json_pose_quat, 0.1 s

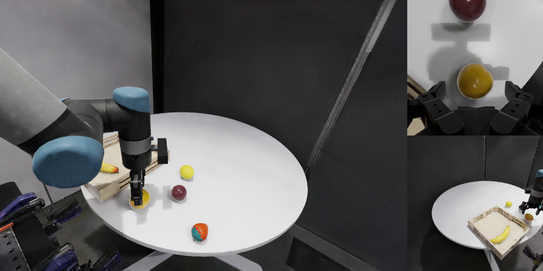R 422 -74 61, 0 1 -100, -66 -75 0, 85. Camera 193 -421 472, 75 48 -46, 58 -81 11
{"arm": {"position": [0.422, -0.074, 0.061], "rotation": [0.003, -0.936, 0.351, 0.001], "gripper": 0.085}}

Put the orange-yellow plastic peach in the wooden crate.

{"arm": {"position": [0.421, -0.074, 0.036], "rotation": [-0.001, -0.936, 0.351, 0.003]}}
